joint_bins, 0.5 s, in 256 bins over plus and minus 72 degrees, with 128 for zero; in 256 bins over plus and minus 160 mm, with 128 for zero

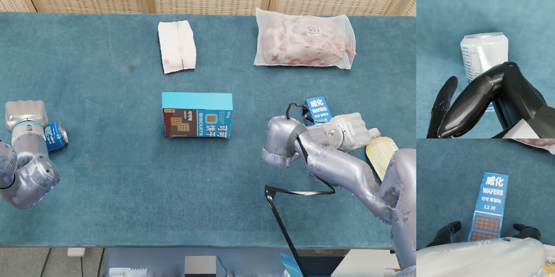R joints 53 -115 53 -63 3 97 -42, 447 -301 52, 46 21 -86, 41 -91 0, 87, tips -7 78 135, -17 148 141, -25 76 98, -38 82 79, -53 78 68. L joints -60 -85 7 -88 -6 72 46, 413 388 52, 0 0 -100, 95 30 0, 88, tips 5 75 136, 17 150 140, 25 80 93, 39 85 77, 54 82 65. Camera 0 2 854, 46 -1 -89, 2 -100 2

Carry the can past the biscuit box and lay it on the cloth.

129 126 127 134 128 124 130 231 128 128 128 128 128 128 128 128 128 128 128 128 128 128 128 129 124 128 133 129 127 128 235 128 128 128 128 128 128 128 128 128 128 128 128 128 128 128
